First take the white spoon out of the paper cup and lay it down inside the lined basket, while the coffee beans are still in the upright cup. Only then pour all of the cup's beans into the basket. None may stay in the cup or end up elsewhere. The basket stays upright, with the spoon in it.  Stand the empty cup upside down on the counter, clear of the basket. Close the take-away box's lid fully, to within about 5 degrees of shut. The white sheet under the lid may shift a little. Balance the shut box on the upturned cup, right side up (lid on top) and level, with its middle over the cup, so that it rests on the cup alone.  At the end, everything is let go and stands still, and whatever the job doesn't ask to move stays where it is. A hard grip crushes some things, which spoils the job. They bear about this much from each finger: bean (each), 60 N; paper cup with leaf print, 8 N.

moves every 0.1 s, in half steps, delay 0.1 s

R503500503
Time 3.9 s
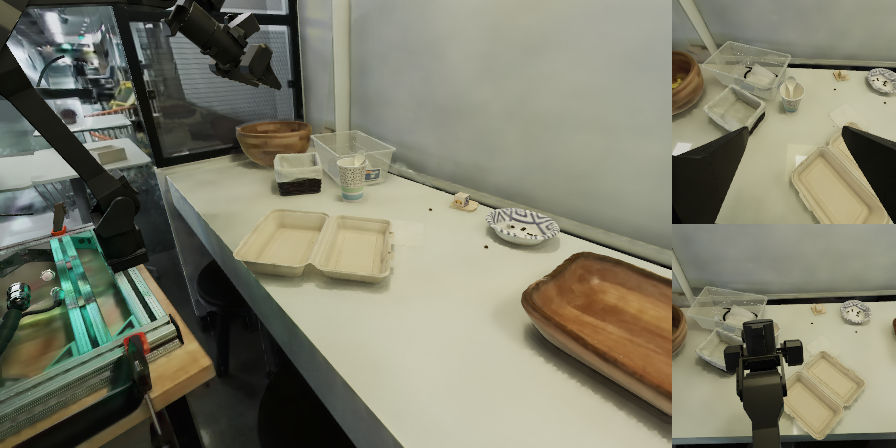C528 R461518443557564552566502425087

R513504512501500497500
R529508525503500497500
R543514539505500496500
R555518548506500493500
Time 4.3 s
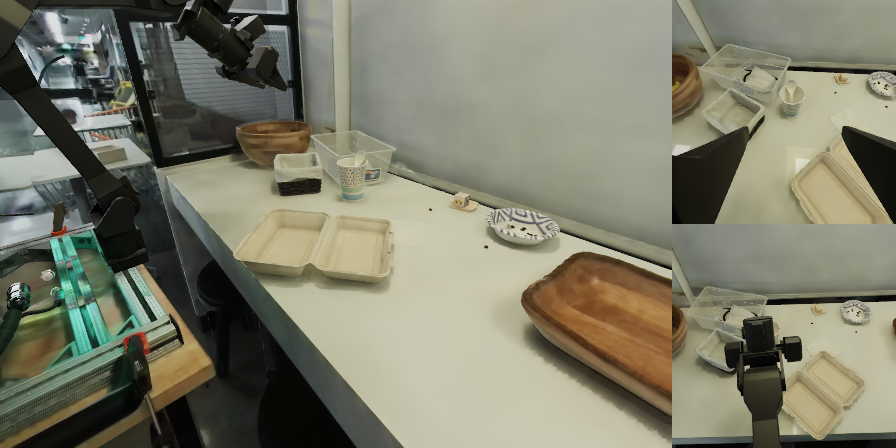C528 R465519447558563552566502425087

R564524555507500491500
R570534561509500490500
R573540562509500490500
R574548564509500490500
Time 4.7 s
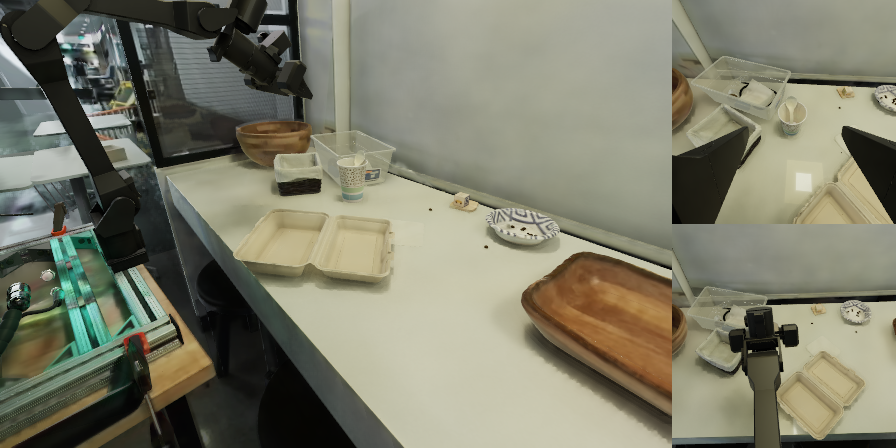C528 R480526460562556555566502425087

R574554564510500488500
R570560559510500488500
R566564554510500488500
R559568548510498488500
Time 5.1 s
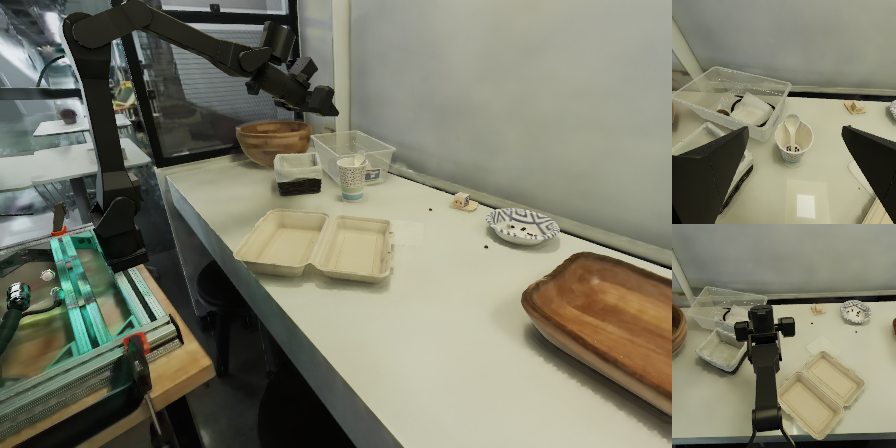C528 R493537470566548558566501425087

R554570541510498488500
R546568536509500490500
R537562529509500490500
R530556523507500491500
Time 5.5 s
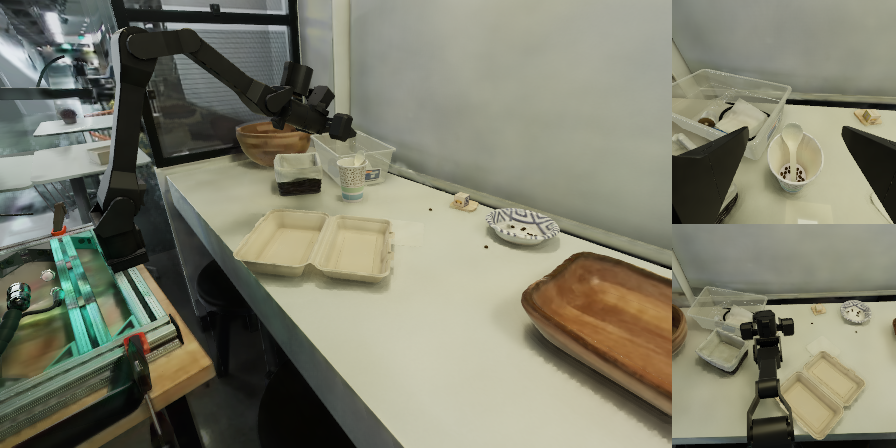C528 R503551478569539561566501425087

R524550517505500492500
R518542513506500493500
R512528508505500496500
R506516504
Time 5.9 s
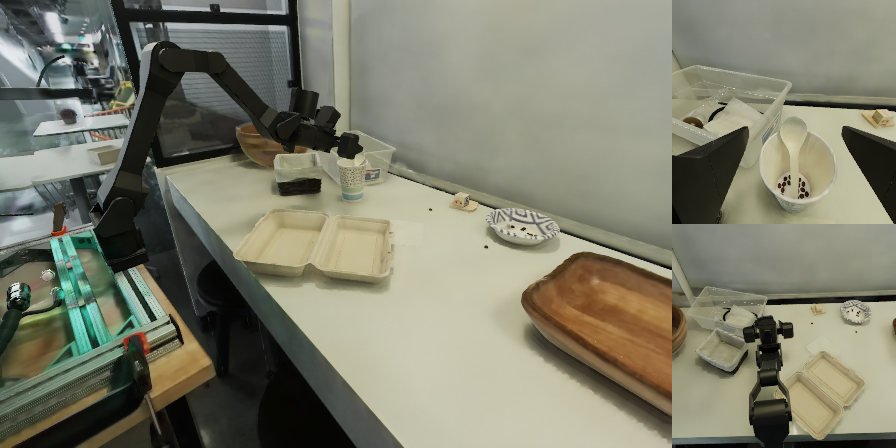C528 R507561481571533563566500425087

R503506501
hold
hold
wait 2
R504502505501498497472
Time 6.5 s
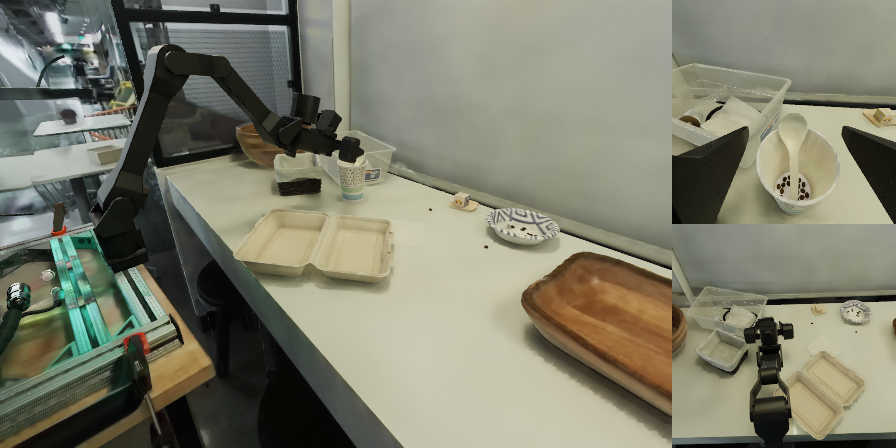C528 R508563481571533563566500425087

R510504509501498497472
R516508513500496500487
R519510516500496500508
R521512516500496500500
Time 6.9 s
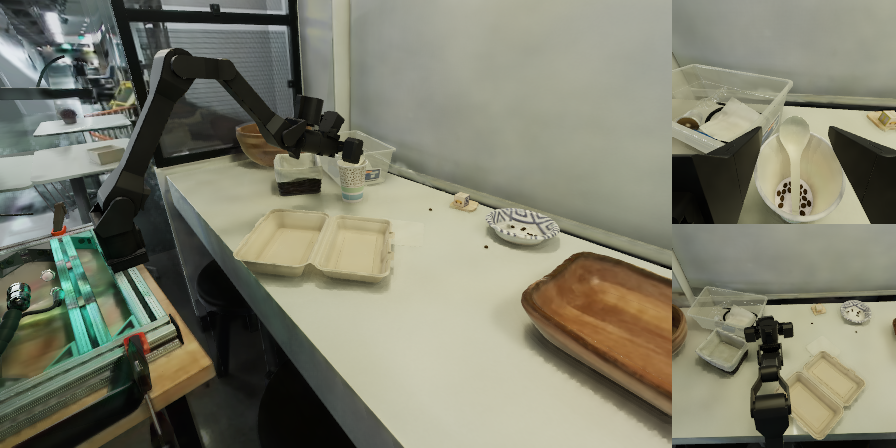C528 R510564483570532564568500426059

R522512517500496500500
R520512518
R520512518
R520510518
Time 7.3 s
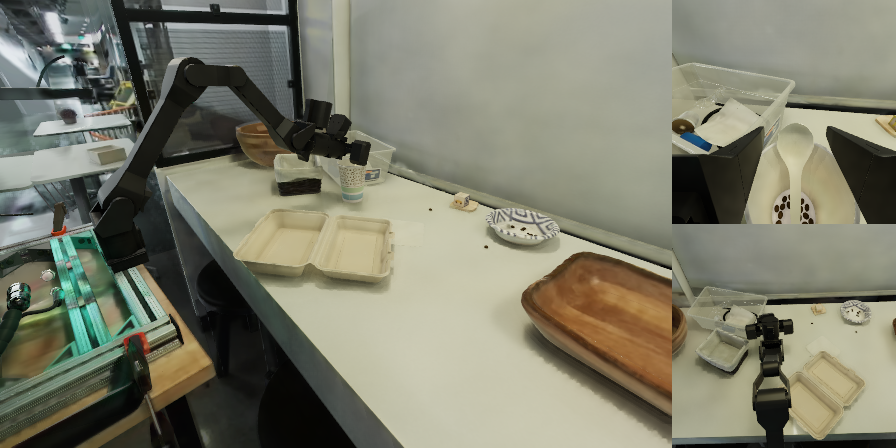C528 R514566487568532566569501428058

R520508518
R511504513500500500470
R504502505500500500470
R500500500500500500484
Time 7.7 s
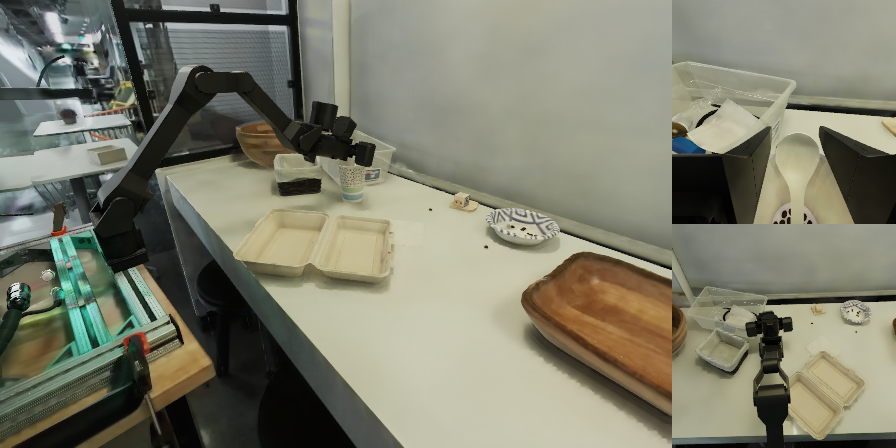C528 R517568490568532566569501428037

hold
hold
hold
R499460498500500500507
R497420499
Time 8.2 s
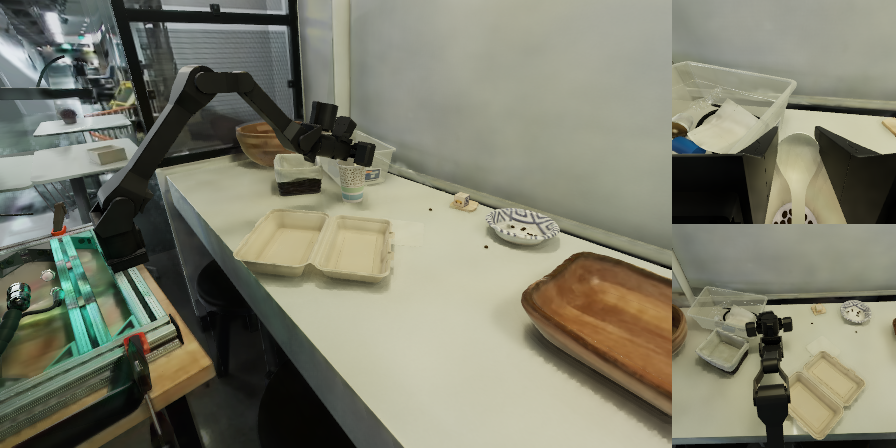C528 R517567490568532566569501428031

R497396499
R497398499
R499402496
R499402496
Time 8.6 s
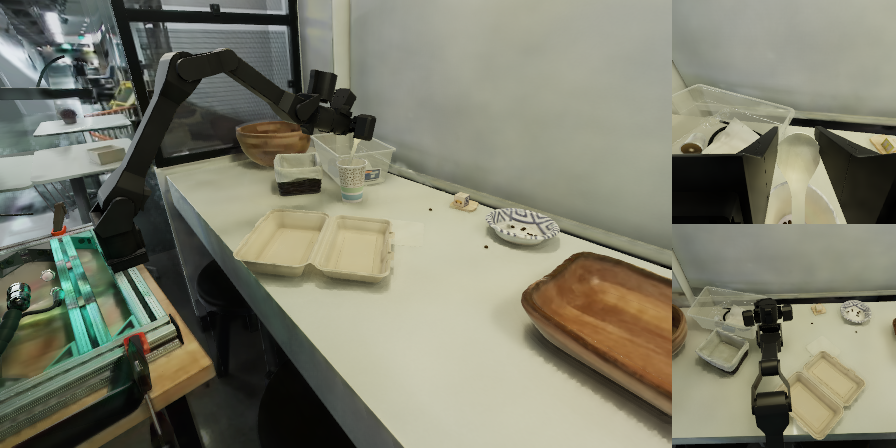C528 R517548489568532566569501428031

R499398496
R497400497
R499440496
R500480500
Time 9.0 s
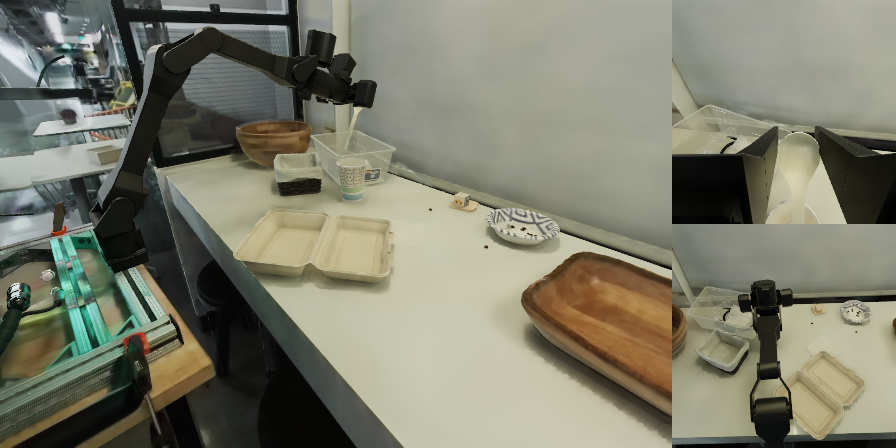C528 R517527489568531566569501428031

hold
hold
hold
hold
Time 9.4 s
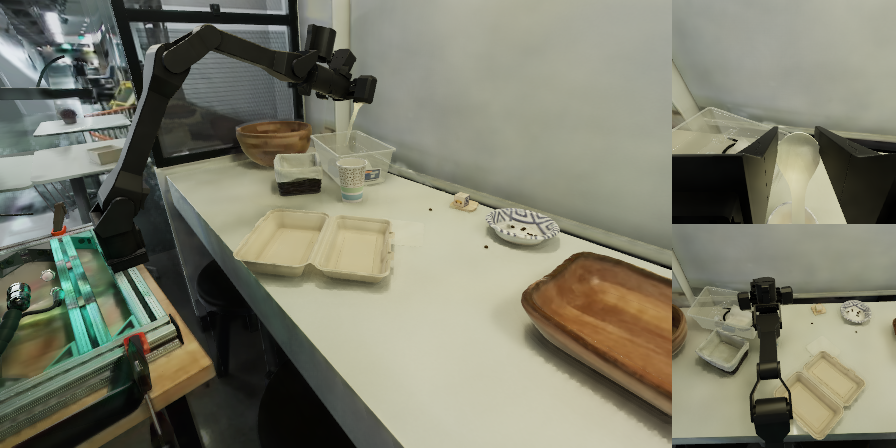C528 R517528489568532566569501428031

hold
R476516526495494504500
R413558587484480515500
R333602645470464527500
R278628660459456533500
R279616627459460526500
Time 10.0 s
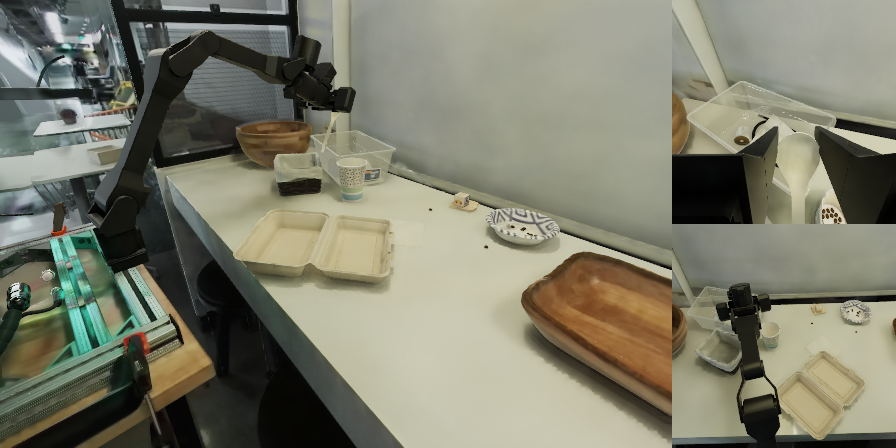C528 R494542509552549570581501441031

R344578573470472516500
R435532527488488507500
R493504503
R506498498
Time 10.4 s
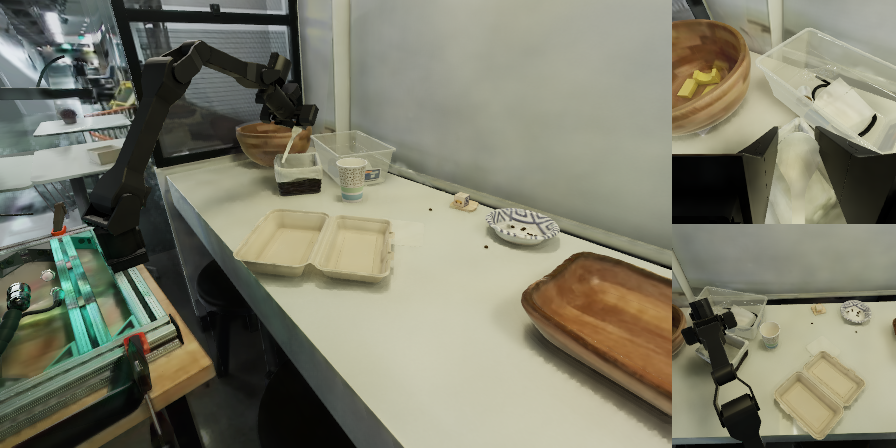C528 R468555522534565568589500455031

hold
hold
hold
hold
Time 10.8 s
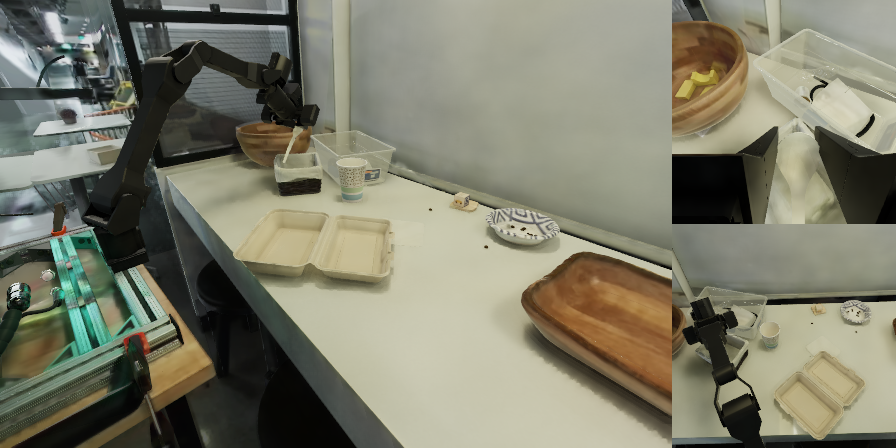C528 R469555522534565568589500455031

hold
R501516504494500502500
R506558510483500506500
R506606515473500513500
R504636511468500517500
R501630504468500517500
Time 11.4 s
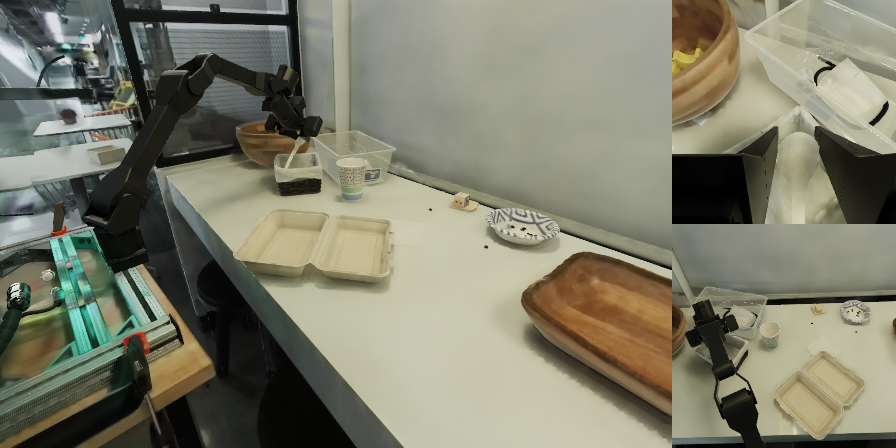C528 R470569524530575559589500454031

R499586498478500510500
R499536498491500504500
R499504503
R501496502
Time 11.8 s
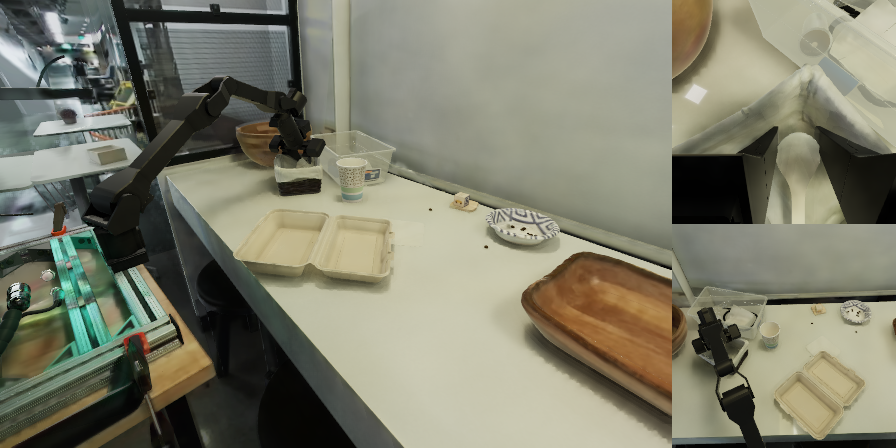C528 R470584524525584549589500454031

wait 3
R501508502
R501514502
R501518502
R501518504
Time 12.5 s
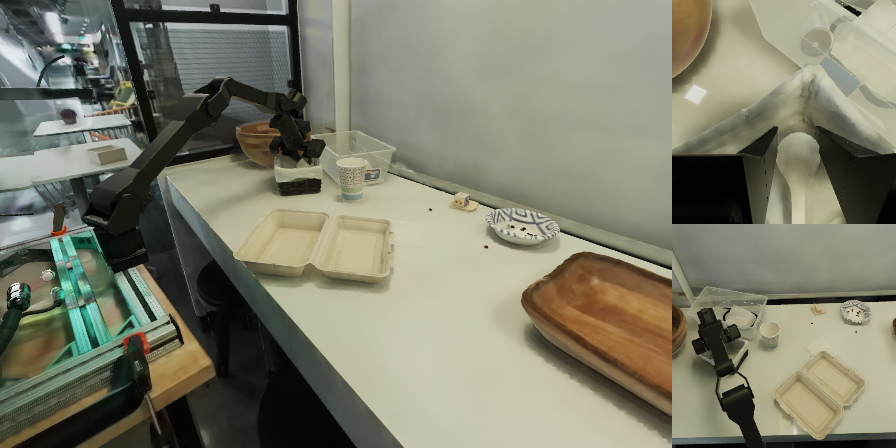C528 R470586524525584549589500454031

R501510502500500500514
R500504500500500500514
R500500500500500500508
hold
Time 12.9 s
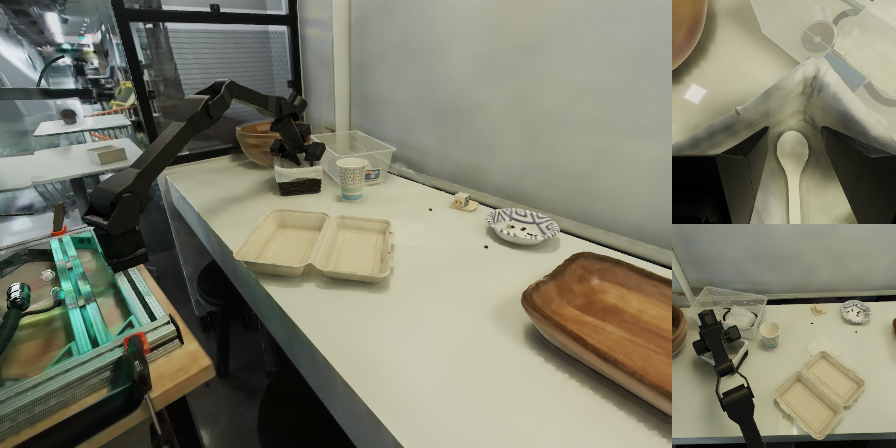C528 R470587524525584549589500454043

hold
hold
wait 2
R494480490
R489462476
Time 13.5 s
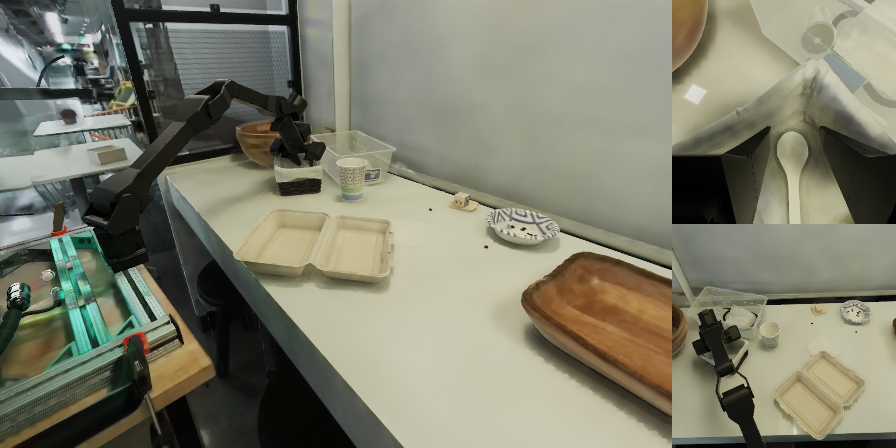C528 R469587523525584549589500454044

R486450469505500496540
R486442469510500494540
R491454482520500490528
R498466494527500486506
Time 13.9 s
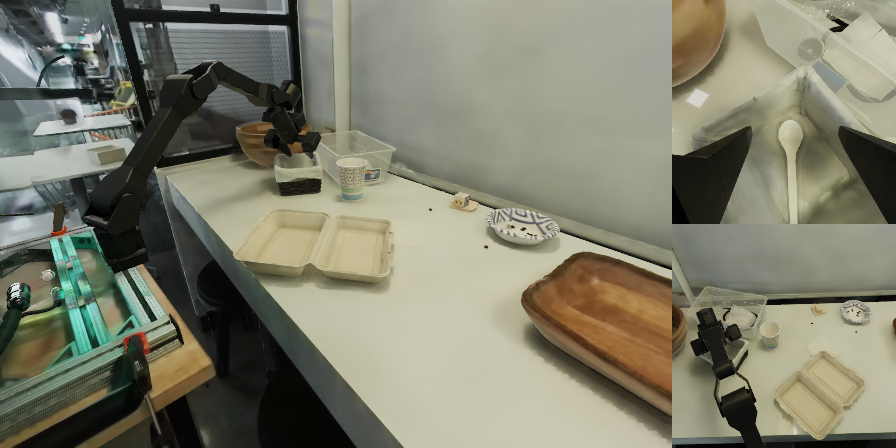C528 R467577519528580553589500454084

R502474499530500484500
R502474499530500484500
R501470502532500483500
R500472500530500484500
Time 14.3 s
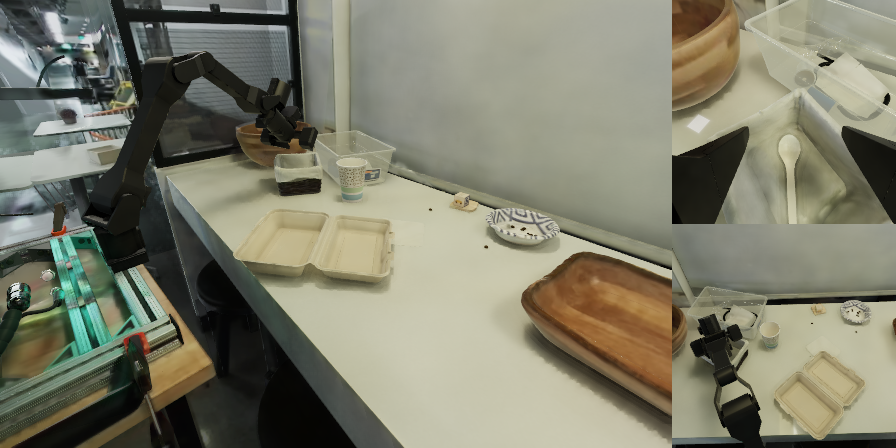C528 R467570519536564568589499454087

R500484500518500491500
R500496500505500496500
hold
hold
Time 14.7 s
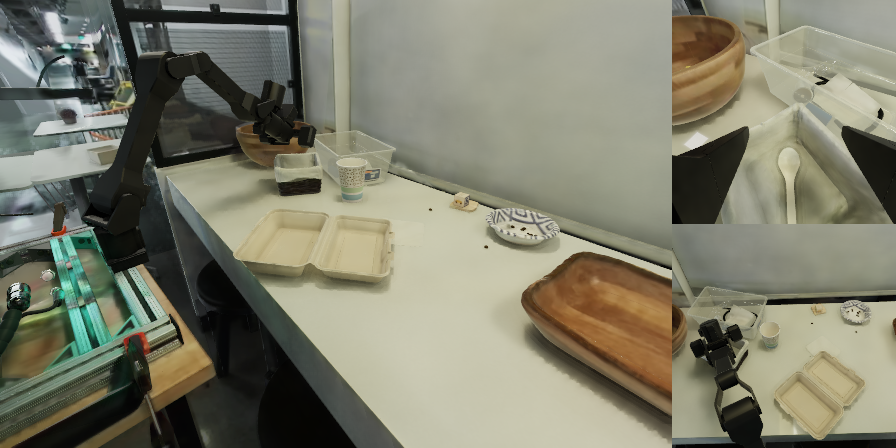C528 R467567519539554575589499454087

hold
R507498495502502499500
R523502481504506499500
R543504462509512495500
R561504440512520493500
R571504423515524490500
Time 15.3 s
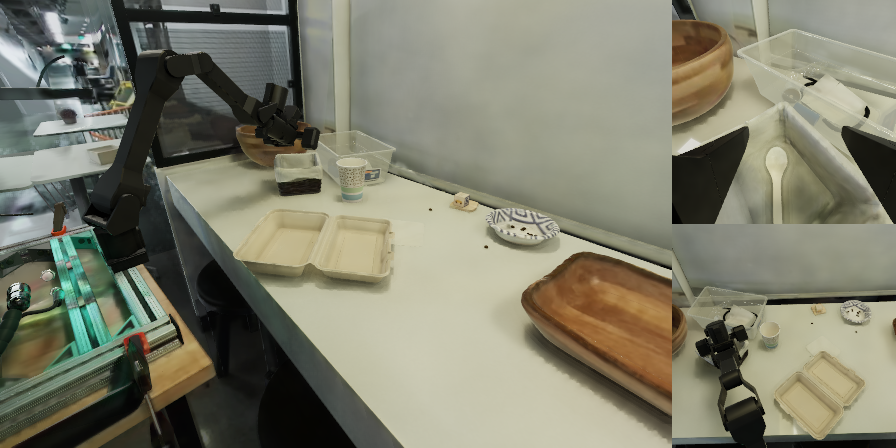C528 R473568514545550574586498449087

R574502408517526487500
R573500393518528487500
R564494388518528487500
R551492388517528487500
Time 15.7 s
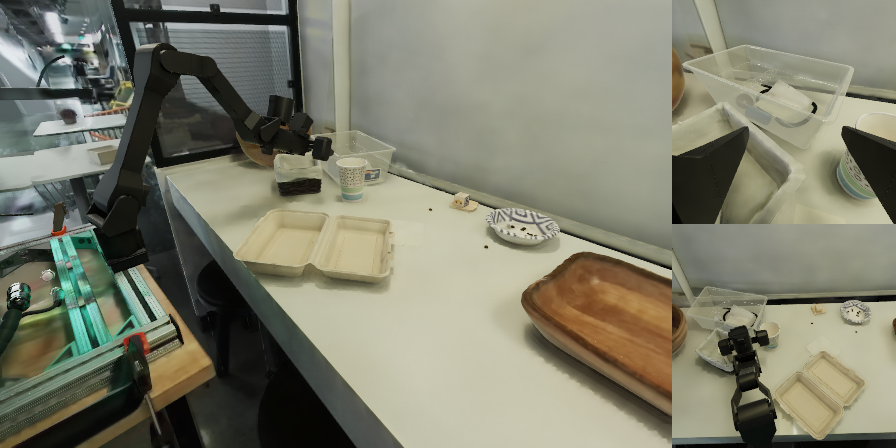C528 R487567494562537569575498434087

R540490393515526488500
R529490408513522489500
R520494428510516492500
R511494455506510493500
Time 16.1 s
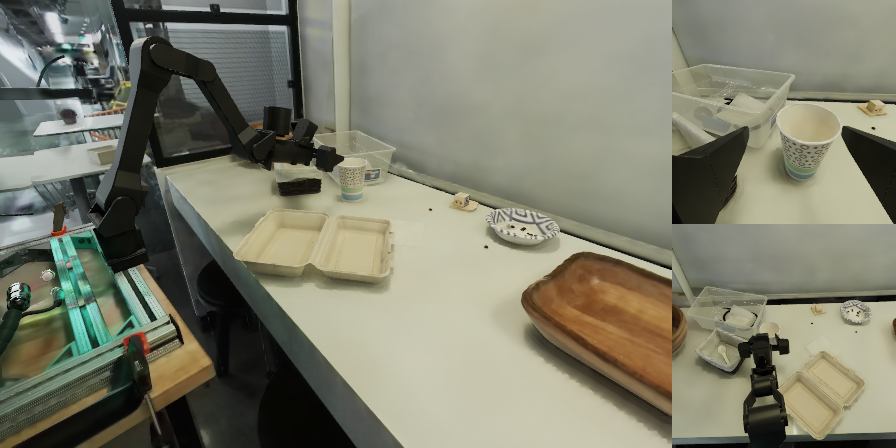C528 R495565474576524561563500422087

R504498481
hold
hold
hold
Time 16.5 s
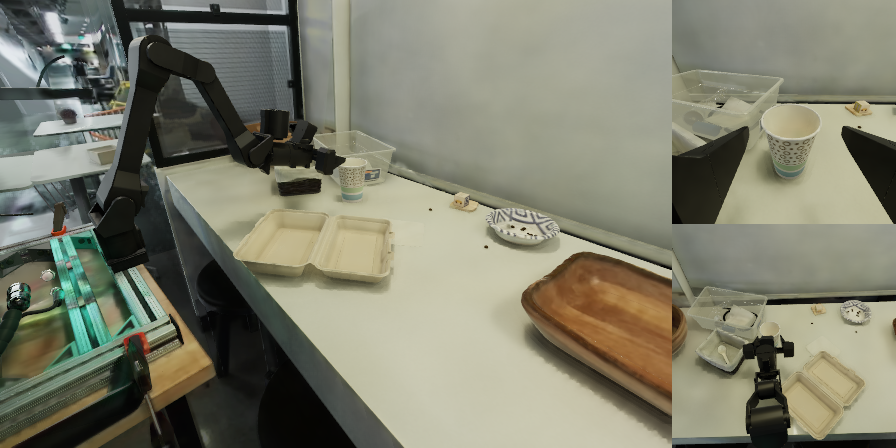C528 R496564470578522559560500420087

hold
R504510505500500500489
R509520507500500500489
R512528508
R512528508
R512528508
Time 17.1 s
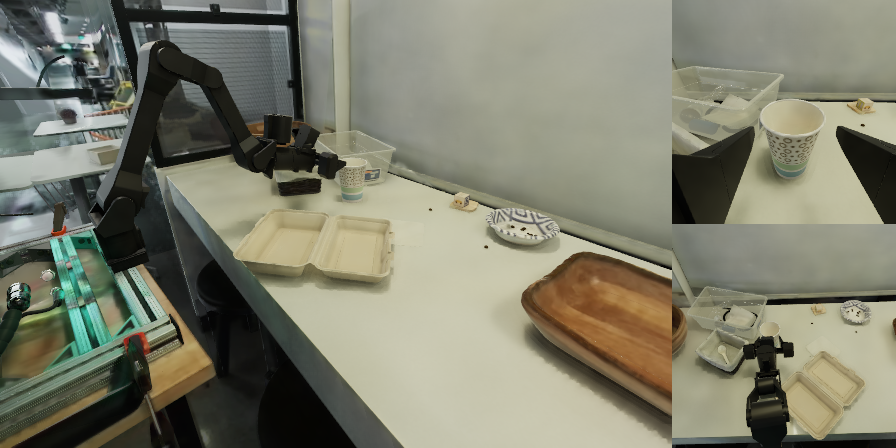C528 R497568472578522559560500420075

R512526508499500503500
R512526508
R512528508
R512530508
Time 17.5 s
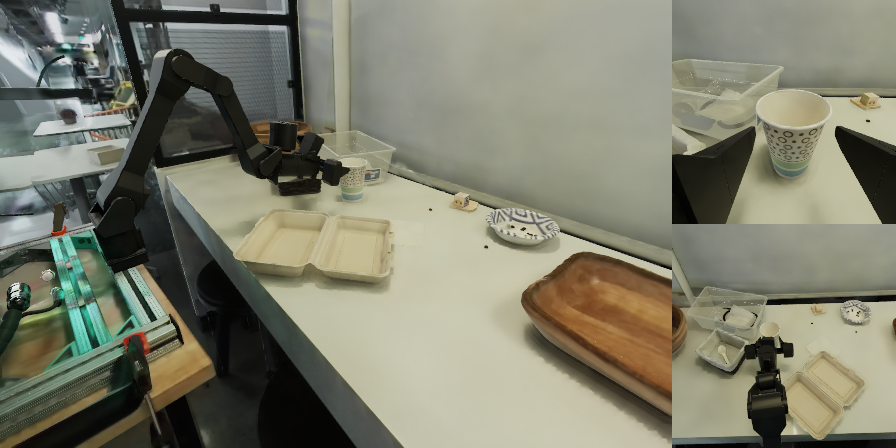C528 R500574474578523559560500420074

R512528508
R512526508
R511526506
R512524510
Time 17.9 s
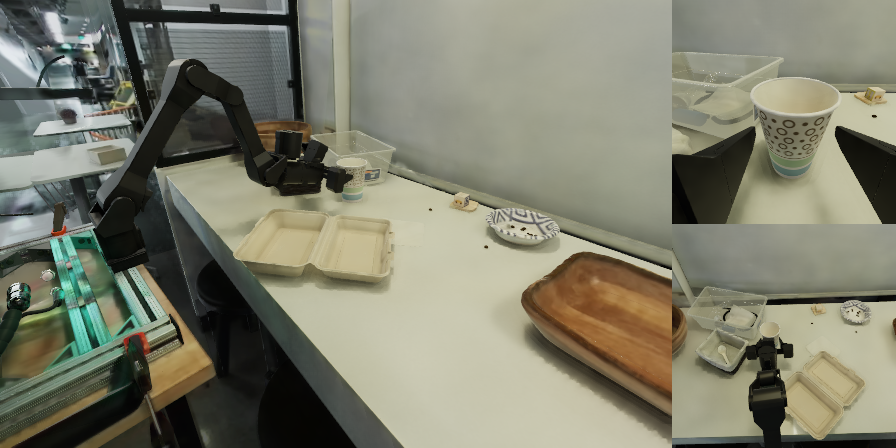C528 R502579475578523559560500420074

R517524511
R518522513
R515522511
R512520508
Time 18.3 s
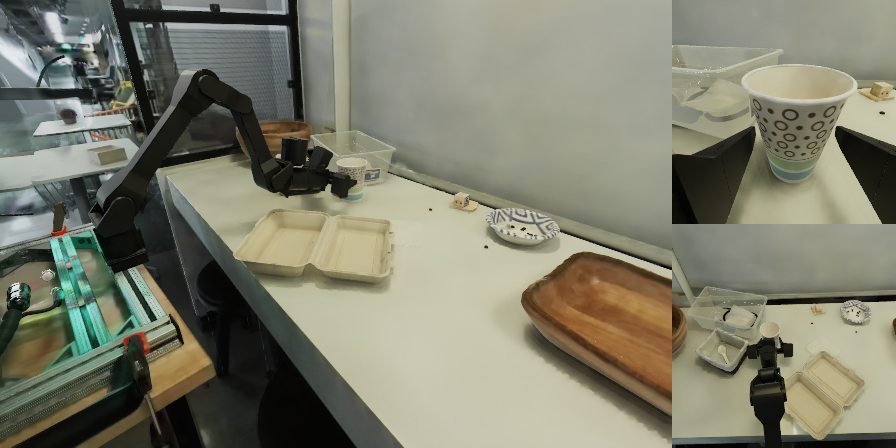C528 R505583477578523559560500420074

R512518508
R512520510
R515524511
R517524511
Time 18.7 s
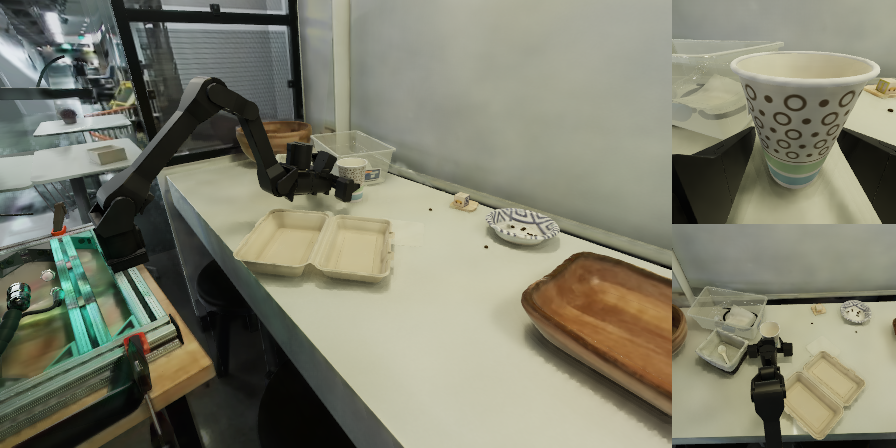C528 R507587480578523559560500420074

R512516510
R507514506498500501496
R506512504
R508512503
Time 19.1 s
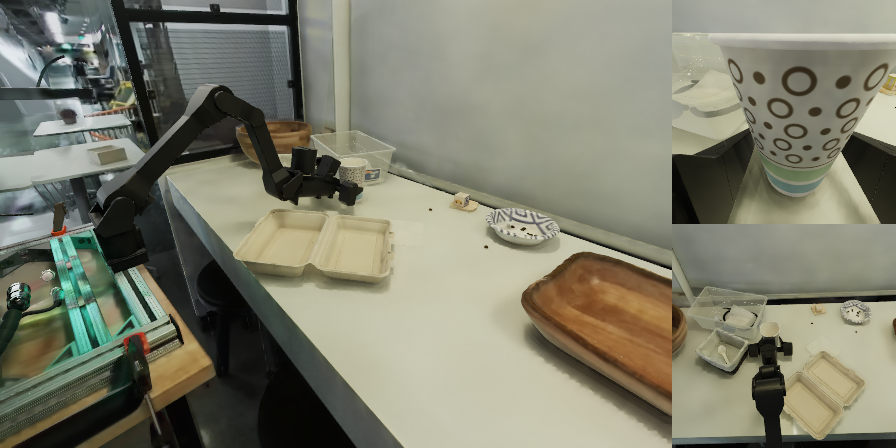C528 R510590481578523559560500420071

R507512506
R503508503500500500496
hold
hold
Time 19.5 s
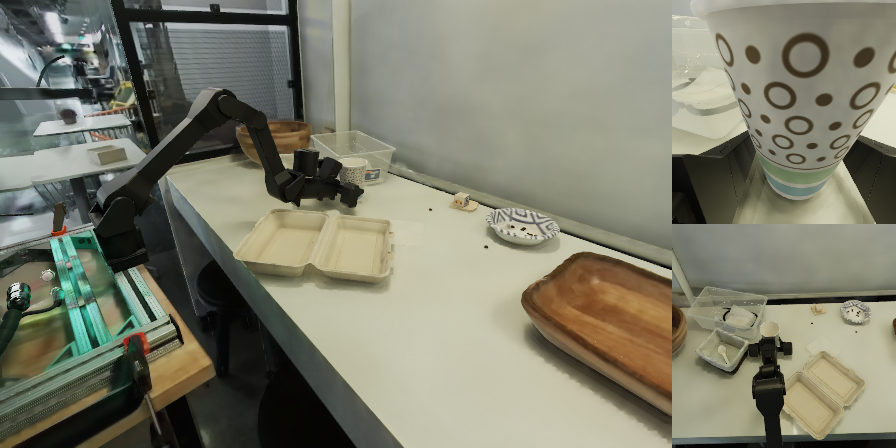C528 R511592482578523559560500420066

hold
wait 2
R499452498
R499406496
R499378498
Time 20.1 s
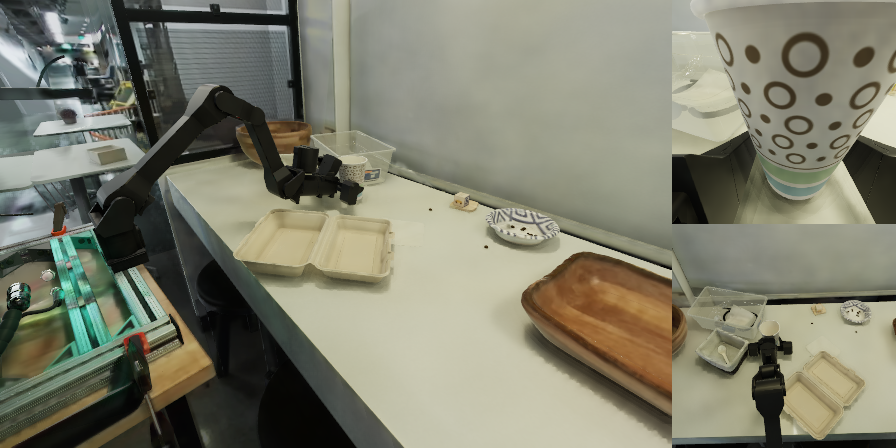C528 R510587482578524558560500420066

R497378499
R497382497
R497382497
R497428499
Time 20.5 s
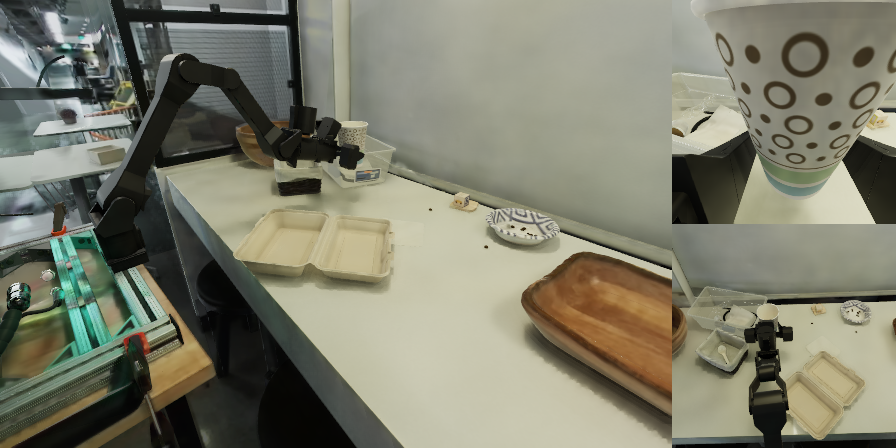C528 R511562482578524558560500420066

R500476500
hold
hold
hold
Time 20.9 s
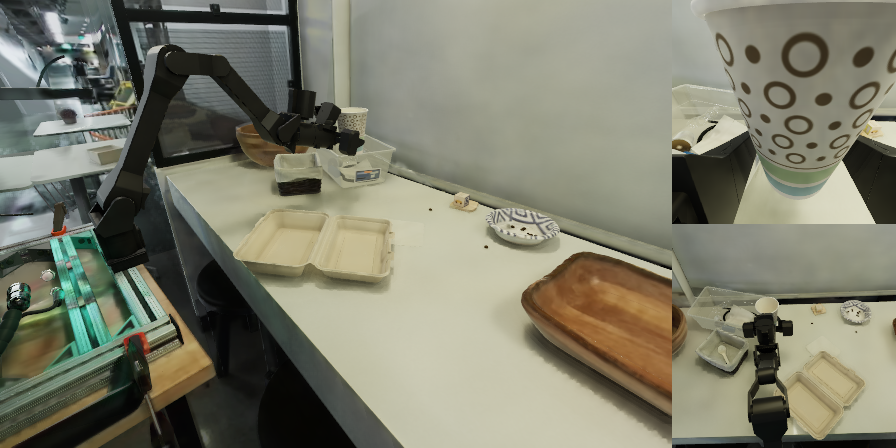C528 R510556482578524558560500420066

hold
R481498524503494503500
R432490586511480506500
R364486655520462512500
R305482690524450519500
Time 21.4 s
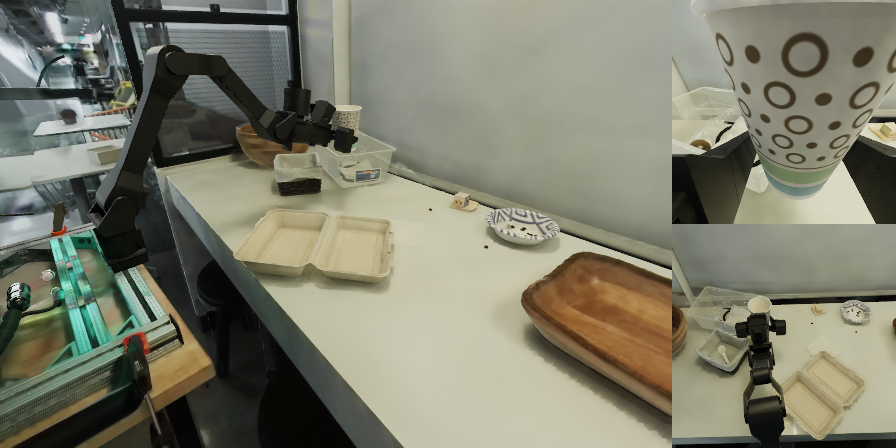C528 R502555493572523566567505426066

R281480678524448523500
R297484642519454523500
R363488584512470515500
R444498532505488507500
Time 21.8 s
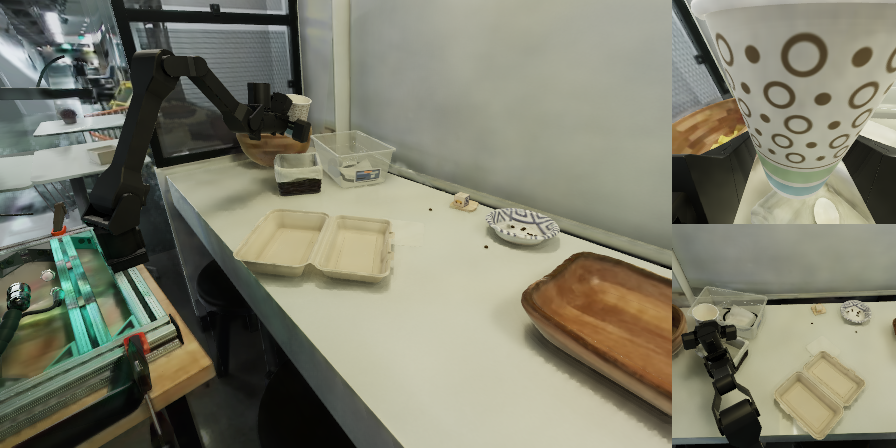C528 R462552525543519588585526453066

R493500505
hold
hold
hold
